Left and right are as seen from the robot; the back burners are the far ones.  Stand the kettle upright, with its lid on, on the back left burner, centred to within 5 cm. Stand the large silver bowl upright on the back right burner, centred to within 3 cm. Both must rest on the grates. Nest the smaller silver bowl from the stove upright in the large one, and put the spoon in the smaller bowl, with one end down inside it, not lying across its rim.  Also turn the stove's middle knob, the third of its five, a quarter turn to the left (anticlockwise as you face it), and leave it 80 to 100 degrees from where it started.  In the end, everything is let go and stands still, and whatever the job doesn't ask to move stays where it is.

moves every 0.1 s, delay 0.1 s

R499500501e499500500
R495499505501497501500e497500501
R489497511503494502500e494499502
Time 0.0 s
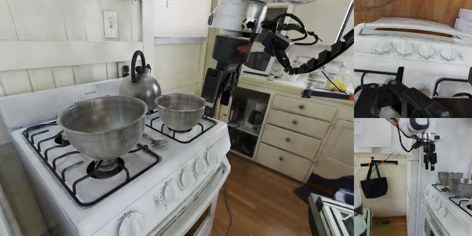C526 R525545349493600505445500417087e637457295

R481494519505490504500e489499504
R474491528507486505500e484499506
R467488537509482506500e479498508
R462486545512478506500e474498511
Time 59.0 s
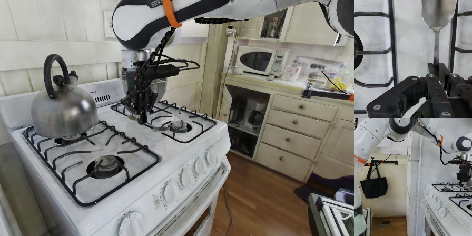C526 R474570386506600494434499425011e573487329

R499490500
R499493500
R499493500
R499493500
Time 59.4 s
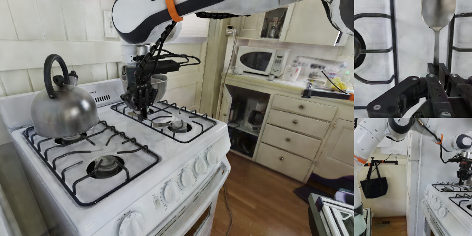C526 R475568386506600494434499425011e573486329

R497494501
R495495502
R495498502
R496500502
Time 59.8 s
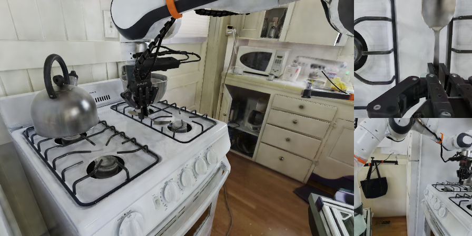C526 R475566385507599493434500425011e573486329

R498502501
R499501501
hold
hold
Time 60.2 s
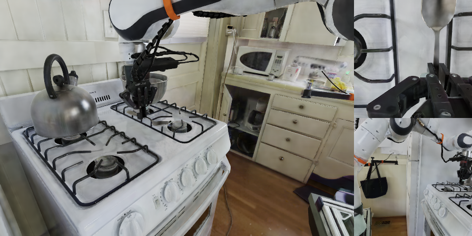C526 R474566386507599493433500425011e572488329

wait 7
R499489509503500503490
R497478519505500505490
R493460535509500510490
R489448547512500514490
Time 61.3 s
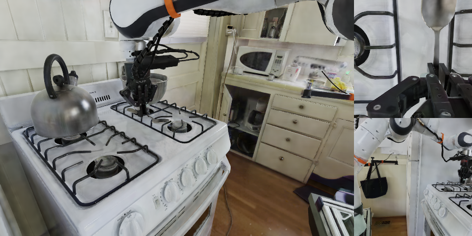C526 R474563388506600495433500426011e573487330

R488441555514499516490
R488439557515499517490
R486443560516498517490
R485447562517498517490
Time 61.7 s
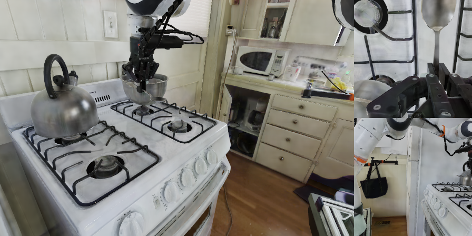C526 R471546404491599508432500427011e576484331

R485459558516498515490
R486468554514498514490
R487475550513498512490
R488482538510498509490
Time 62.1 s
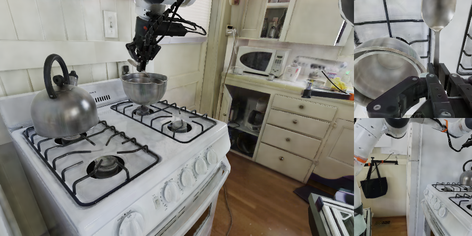C526 R468533420477595522431500427011e579483333

R487486539511498509490
R484488543512498510490
R483488550513498512490
R485492543511498509490
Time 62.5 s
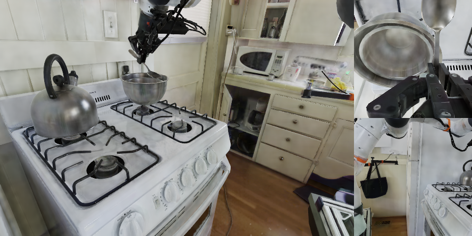C526 R466528430469590530431500428011e579484335

R485492545511498510490
R483492547511498511490
R481491551512497512490
R483493542510497510490
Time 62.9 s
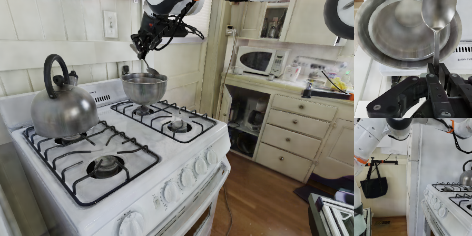C526 R464525443462584539430501428011e579487339

R482502542510497510490
R480510541510497511490
R480512536509497510490
R482525528507497508490
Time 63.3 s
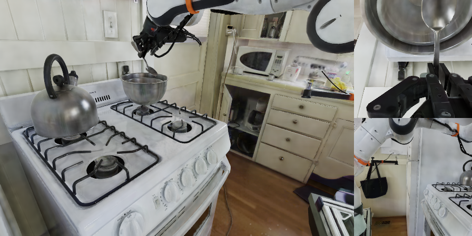C526 R462526454456577545430502428011e577493343

R484533521505498506490
R486526513504497505490
R487530509503497504490
R489532507503497504490
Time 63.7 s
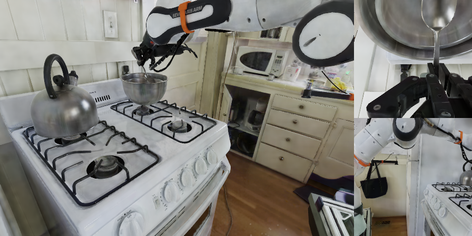C526 R460536460453574548430502428011e575498346

R491526506502498504490
R492528505502498503490
R494526504502498503490
R494522503502498503490
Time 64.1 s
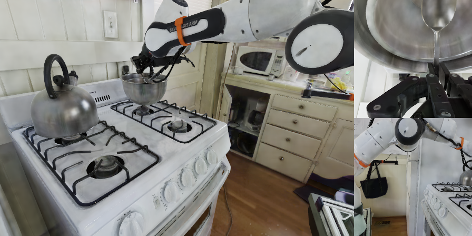C526 R458545461453574548430502428011e574502348

R495520503502498503490
R495517503502498503490
R495514503502498503490
R496509503502498503490
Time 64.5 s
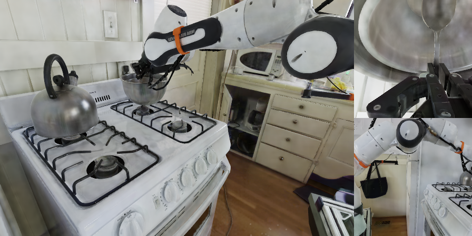C526 R457551461453574548430502428011e573504348

R496508502502498503490
R496507502502498502490
R496509502502498502490
R496510503502498502490
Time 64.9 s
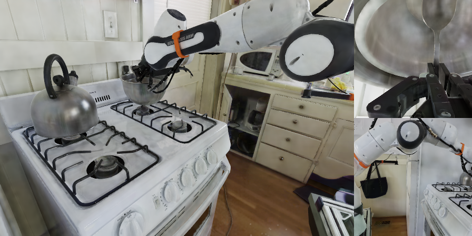C526 R457553462453574548430502428011e572505349

R496509503502498503490
R496506503503498503490
R496503503503498503490
R496501502502498503490
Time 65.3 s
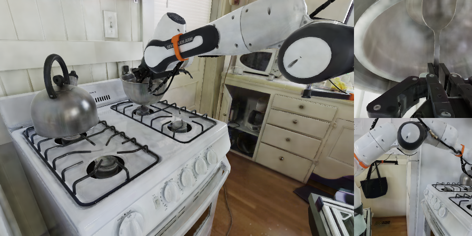C526 R457556462453574548430502428011e572506349

R497500501502498502490
R497500501502498502517
R498500501502498502517
R499501501501498501517
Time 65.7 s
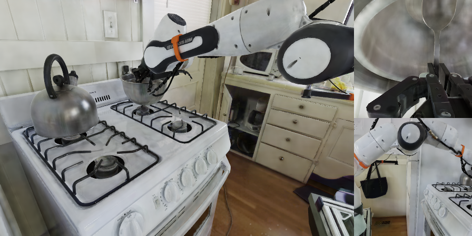C526 R456556462451573548431501428015e572507349

R500502500501499500508
hold
hold
hold
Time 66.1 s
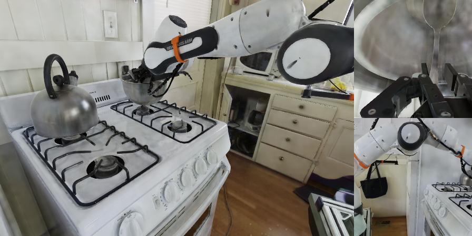C526 R456556462450572548432502427028e572507349

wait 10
R508489493
R516478486
R528462474
R539450463
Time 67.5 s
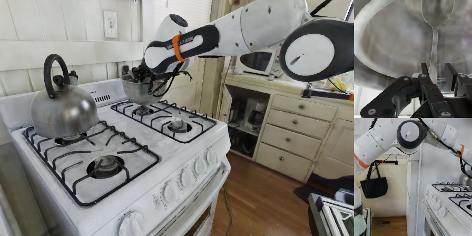C526 R457553461449571549432502427028e573503347

R545454457501497495527
R547463454502496493527
R547473454503494491524
R538486463503496492515
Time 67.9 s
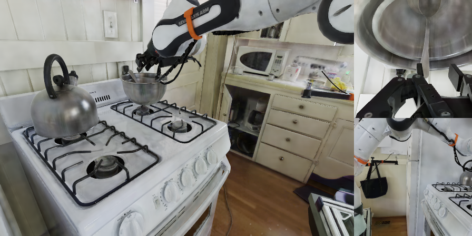C526 R465539452449571549434504425045e580487340

R537495463506492489506
R536501461509489486500
R529503469508491488500
R528505468509490487500
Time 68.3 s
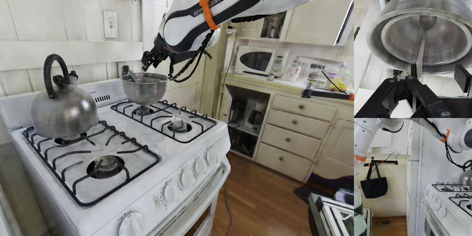C526 R473537442453573549441515421055e587476332

R528505467510488485500
R530507464512485483500
R531506461513484482500
R532506460514483482500
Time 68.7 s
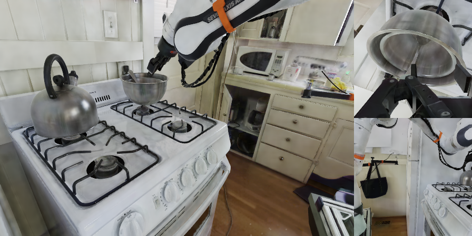C526 R479539433458575551455531416055e592470326

R532505459514483482500
R532505459513483482500
R532505460513484482500
R532504461513484483500
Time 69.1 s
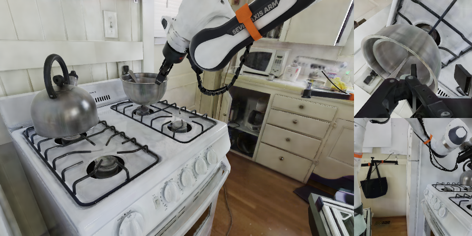C526 R486542422463575555478550416055e599465320

R532504462513484483500
R532504462513485483500
R532503462513486483500
R533503463513487482500
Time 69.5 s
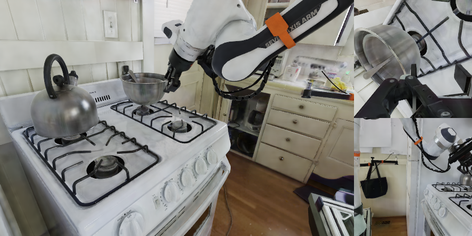C526 R493545410466574558504563422055e607461315

R533502464513487482500
R533501465514487482500
R532500465514487482500
R532499465515487482500
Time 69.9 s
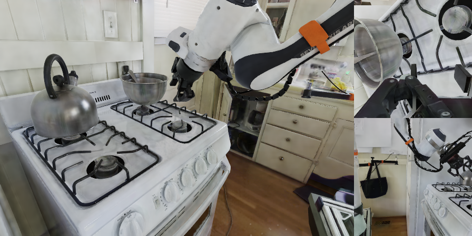C526 R500549399469572562528569433055e615459311

R531498466515486482500
R531498467516485482500
R531498468516485482500
R529499470516485482500
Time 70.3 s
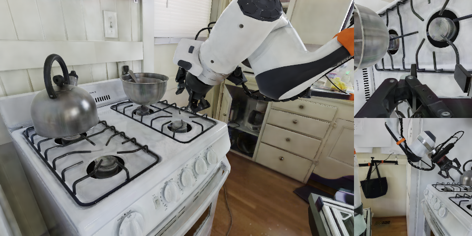C526 R507552387471569566550569449055e622457307

R528499471517485483500
R525501473517484484500
R522503474518484485500
R519505477518484486500
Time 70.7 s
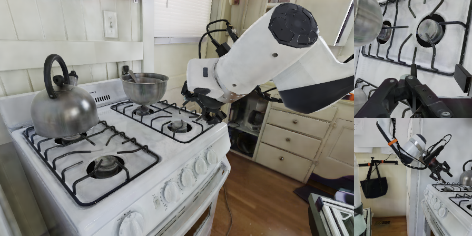C526 R514556377471565570570564469055e629457303

R516506478518483487500
R513509480519483488500
R510510482519482489500
R507512484519482490500
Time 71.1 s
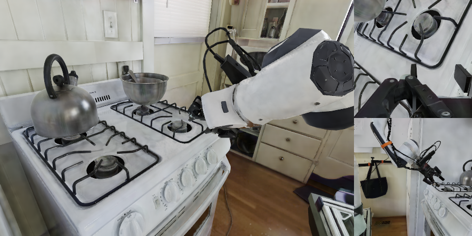C526 R518563368466559573583555493055e632457301

R504514485518482492500
R501515485518482493500
R499517485518481493500
R496519485517481494500
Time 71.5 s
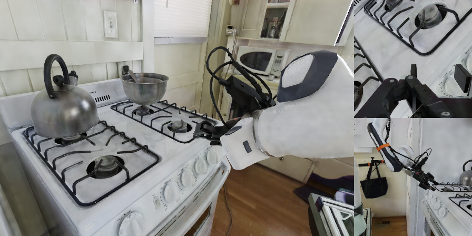C526 R522570362457553574588543520055e632457300

R494521485517481494500
R493522484516481494500
R492523484516480494500
R491524483516480494500
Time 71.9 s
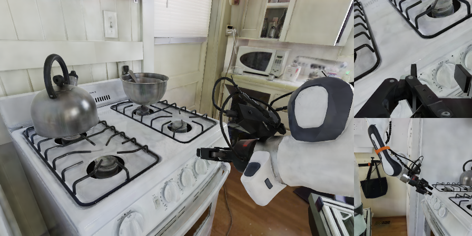C526 R523579356447547571585528544055e628457300

R490523484515481495500
R489516488511486497500
R488513489509488498500
R487509491508489499500
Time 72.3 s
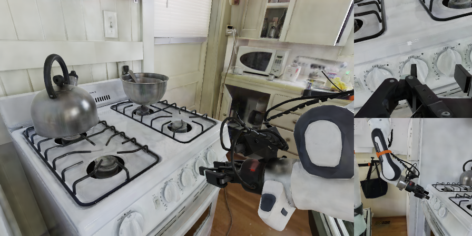C526 R525587351439544566577513562055e621457301

R488508492508489500500
R488506493508491500500
R489504494506493501500
R488503495505493501500
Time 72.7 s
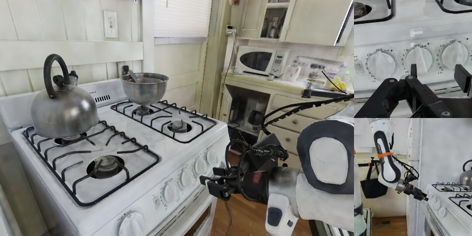C526 R525591348435542563571506570055e617458302

R488502495505493501500
R488502496506493501500
R488502496506493501500
R488501497505495501500
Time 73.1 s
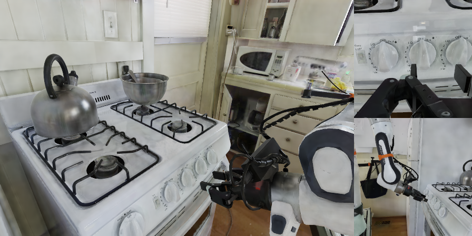C526 R525593346432542561567502574055e614458302

R488498498503496502500
R488496499502497503500
R487494500502498504500
R488494501502498504500
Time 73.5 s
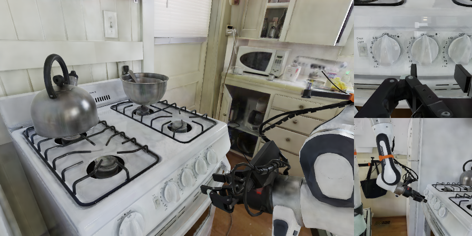C526 R525595345431542560565499576055e613458303

R488494501502499504500
R490496500501499503500
R491498500
R493499500
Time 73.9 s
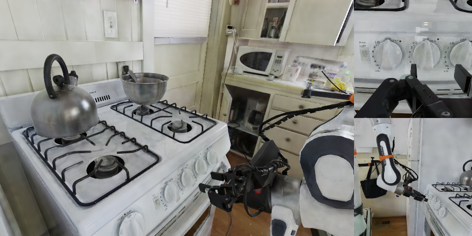C526 R523593346430539560564499576055e612459303

R495500500
R498501500
hold
hold
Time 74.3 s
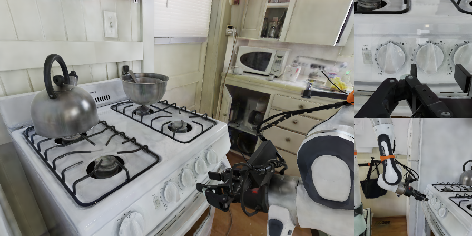C526 R522593346429538560564500577055e611459303

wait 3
R495502505
R490504509
R488506512
R488508514
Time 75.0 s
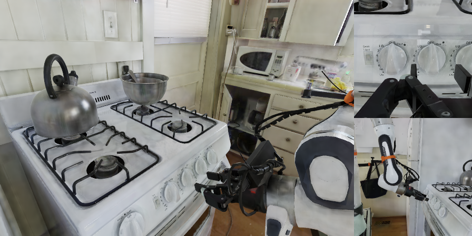C526 R520593346429538559564500577055e610459303

R490509515
R492508515
R495506513
R496506512
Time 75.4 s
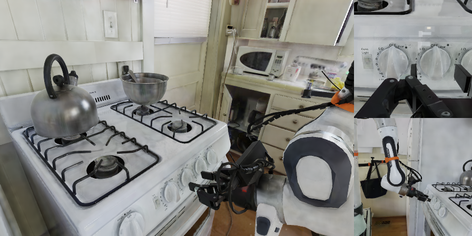C526 R517595348428538559564500577055e606460305

R496505512
R495505512
R496505512
R498504511
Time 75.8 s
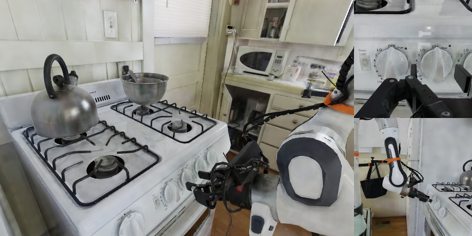C526 R515596349429538559564500577055e603461305

R500503510
R501502508
R502501508
R502500507500501499460
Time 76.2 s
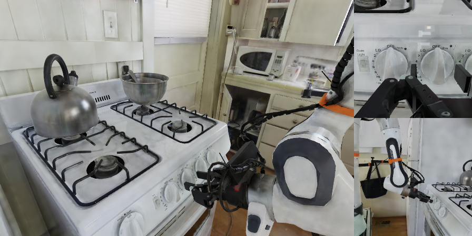C526 R514597350429538559564500577055e602462306

R502500507500501499460
R502500506500501499460
R501500504500500499460
R501501502500500499468
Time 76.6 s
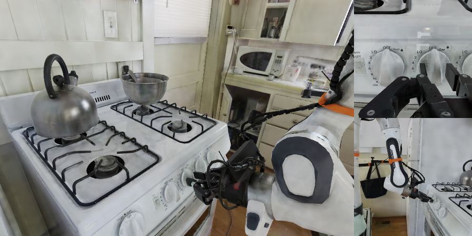C526 R514597352429538560564500577027e602462306

R500501500499500499477
R500501499499500499481
R500501499499500499480
R500501499499500499480
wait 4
R500501499508495493490
R500501499516491486490
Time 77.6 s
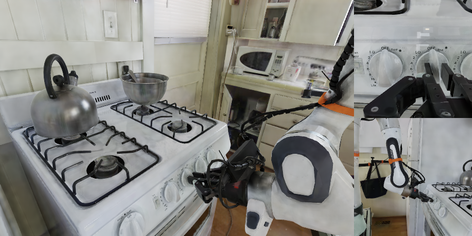C526 R515597352429538560564499577019e602462307

R500501499530483474490
R500501499541477465490
R500501499549474459490
R500501500552472456490
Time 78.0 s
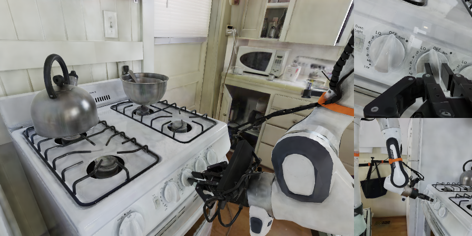C526 R514597352429538559547462580019e602462307

R500501500554472455490
R500501500554471454490
R501501501546476461490
R501501501538480467490
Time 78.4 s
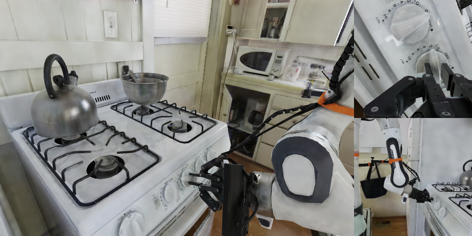C526 R514597352429538559498415553019e602462306

R501501501524488479490
R501500501514493487490
R501500501507497493490
R501500502504499496490
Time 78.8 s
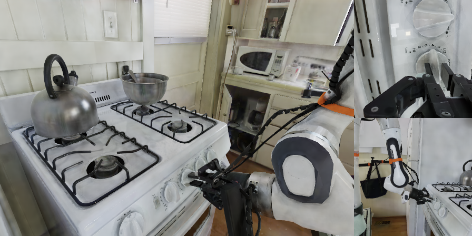C526 R514597351429538559475408529019e602462306

R501500502503499497490
R501500502502500497490
hold
hold
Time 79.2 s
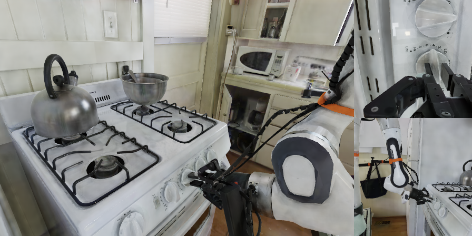C526 R514597351429538559472408526019e601462306

hold
hold
hold
hold
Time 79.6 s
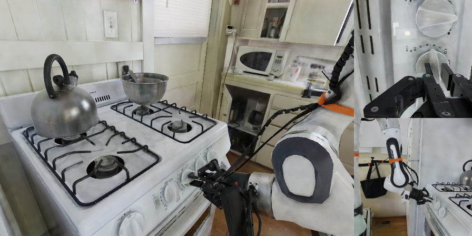C526 R514597351429538559472407525019e601462306

hold
R501500502499501500521
R501500502499501500521
R501500502499501500521
R500500498499501500512
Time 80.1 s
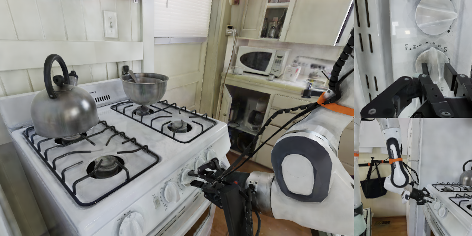C526 R515597353429538560472408526032e601462306

R500501495
R500500495
R500500495
R500500496
